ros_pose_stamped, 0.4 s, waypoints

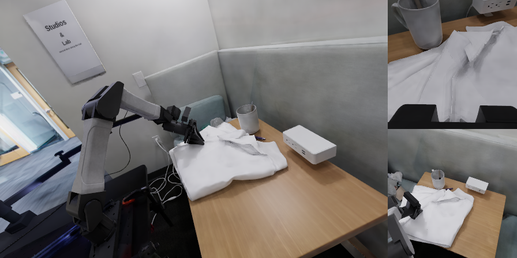R 403 267 50, 71 -39 -59, -48 -88 0, 14. Camera 307 -357 477, 12 87 -47, 87 -32 -37
pose: {position: {x: 0.4029, y: 0.2669, z: 0.0505}, orientation: {x: 0.863, y: -0.221, z: 0.440, w: 0.111}}
gripper: {position: 0.0137}

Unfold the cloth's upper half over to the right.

pose: {position: {x: 0.3953, y: 0.2649, z: 0.0852}, orientation: {x: 0.867, y: -0.243, z: 0.432, w: 0.046}}
gripper: {position: 0.0000}
